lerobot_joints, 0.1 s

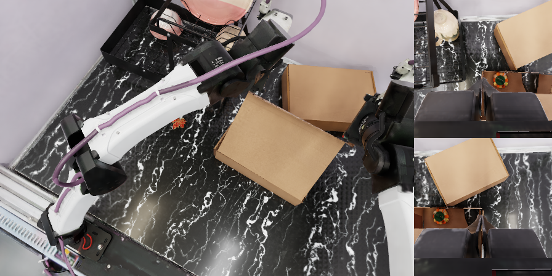R joints 14 109 103 -38 13 10, 498 -210 217, 75 -4 -66, -4 -100 2, 0. L joints -32 132 140 -53 -23 -21, 517 47 218, 76 -2 -65, -3 -100 0, 1. Camera 146 -20 750, 31 17 -94, 45 -89 -1
{"right_j1.pos": 14.3, "right_j2.pos": 108.6, "right_j3.pos": 103.4, "right_j4.pos": -38.1, "right_j5.pos": 13.2, "right_j6.pos": 10.4, "right_grip.pos": 1, "left_j1.pos": -32.5, "left_j2.pos": 132.4, "left_j3.pos": 140.3, "left_j4.pos": -53.0, "left_j5.pos": -22.7, "left_j6.pos": -21.1, "left_grip.pos": 1}

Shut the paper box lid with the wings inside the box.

{"right_j1.pos": 14.4, "right_j2.pos": 108.5, "right_j3.pos": 103.7, "right_j4.pos": -38.0, "right_j5.pos": 13.4, "right_j6.pos": 10.5, "right_grip.pos": 0, "left_j1.pos": -32.5, "left_j2.pos": 131.2, "left_j3.pos": 139.0, "left_j4.pos": -52.6, "left_j5.pos": -22.8, "left_j6.pos": -21.1, "left_grip.pos": 0}
